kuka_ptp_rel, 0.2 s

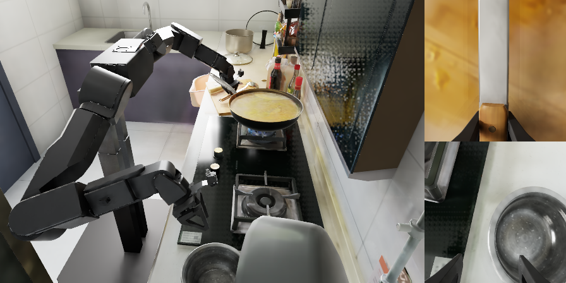R joints 23 50 -19 -129 -39 -7 71, 301 -402 129, 61 -11 -79, 14 -96 25, 49. L joints 36 -81 -62 89 112 46 -34, 341 584 35, 22 20 -96, 69 -72 1, 21. Camera 370 -918 741, -8 82 -56, 100 9 0

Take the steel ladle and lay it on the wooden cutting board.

R: PTP_REL {A1 0.09, A2 -0.16, A3 0.17, A4 -0.23, A5 0.17, A6 -0.06, A7 -0.03}
R: GRIP(49.6)
L: PTP_REL {A1 0.13, A2 0.24, A3 -0.09, A4 0.06, A5 -0.04, A6 0.33, A7 0.04}
L: GRIP(0.0)
